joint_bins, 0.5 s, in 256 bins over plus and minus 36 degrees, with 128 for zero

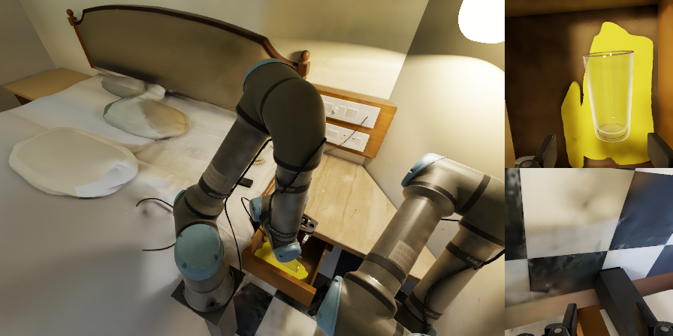R joints 74 -19 142 -181 -65 62, 197 -53 0, -37 52 -77, -93 -18 33, 54. L joints 45 -57 148 -180 -87 50, 332 123 147, 1 2 -100, -100 8 -1, 81. Camera -206 -9 1044, 65 35 -68, 47 -88 0

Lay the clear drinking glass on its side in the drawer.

128 128 128 128 128 128 155 147 32 133 221 135 160 235
